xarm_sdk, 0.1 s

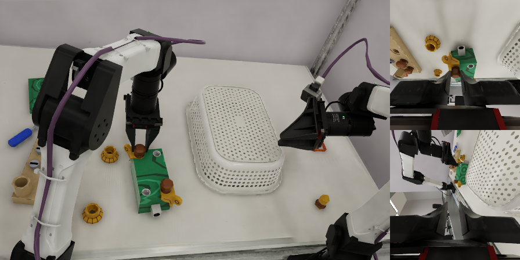R 240 -202 188, 23 94 -26, 18 -30 -94, 31. L 296 116 90, -2 2 -100, -3 -100 -2, 26. Camera -249 190 731, 66 -24 -71, -15 -97 19
right.set_servo_cartesian([240.1, -201.5, 187.7, -105.5, -13.8, -9.8])
right.set_gripper_position(289)
left.set_servo_cartesian([296.4, 116.0, 90.1, -178.9, 1.4, -1.5])
left.set_gripper_position(245)

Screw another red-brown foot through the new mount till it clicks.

right.set_servo_cartesian([239.9, -201.4, 187.4, -105.5, -13.8, -9.8])
right.set_gripper_position(290)
left.set_servo_cartesian([297.3, 117.8, 90.2, -179.4, 1.0, 4.9])
left.set_gripper_position(3)
